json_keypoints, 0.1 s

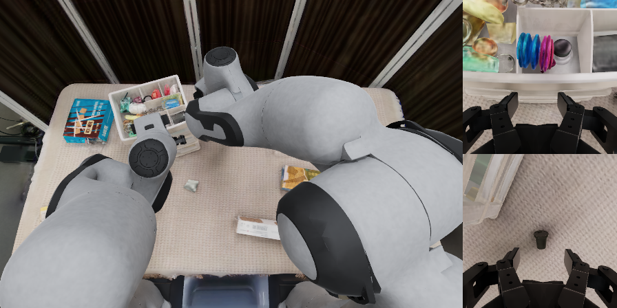R 553 9 100, 0 -1 -100, 72 -69 0, 58. L 460 192 151, 47 18 -87, 35 -94 0, 53. Camera 148 -13 858, 37 0 -93, 1 -100 1
{"right": {"points": [553.1, 10.2, 219.7, 524.4, 36.4, 99.6, 580.9, -17.5, 99.8]}, "left": {"points": [403.5, 171.4, 254.7, 472.7, 158.1, 150.9, 447.1, 226.7, 150.9]}}

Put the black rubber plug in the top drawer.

{"right": {"points": [553.4, 10.9, 210.9, 524.5, 36.7, 90.8, 581.4, -16.7, 91.0]}, "left": {"points": [398.5, 170.3, 257.6, 466.0, 152.7, 152.2, 438.2, 227.4, 152.0]}}
